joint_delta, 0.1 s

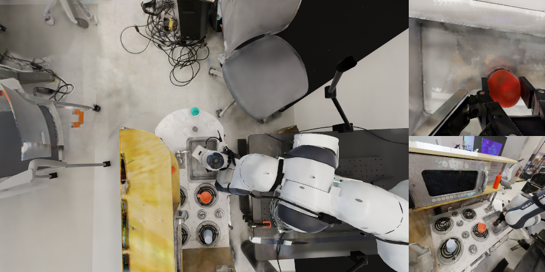R joints -21 68 4 -102 -5 177 -27, 564 -148 -42, 11 3 -99, -20 98 1, 42. Camera 565 -215 1078, 0 -6 -100, -100 0 0

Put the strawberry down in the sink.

R502514501514507514508460
